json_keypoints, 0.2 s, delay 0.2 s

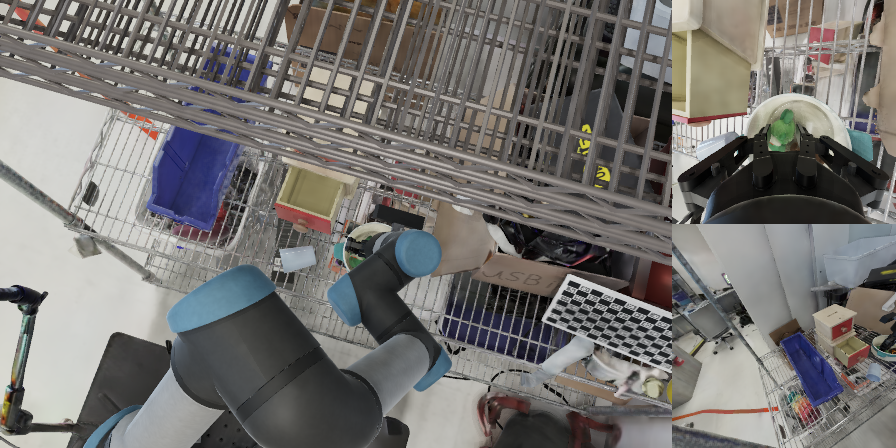R 559 -105 26, 14 31 -94, 12 -95 -29, 40. Camera 241 -146 1362, 25 9 -96, 32 -95 0
{"arm": {"points": [542.9, -141.9, 139.4, 555.5, -76.4, 35.3, 562.9, -133.0, 17.7]}}

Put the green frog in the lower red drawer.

{"arm": {"points": [542.1, -146.9, 154.0, 557.1, -100.1, 44.1, 559.6, -119.0, 38.1]}}
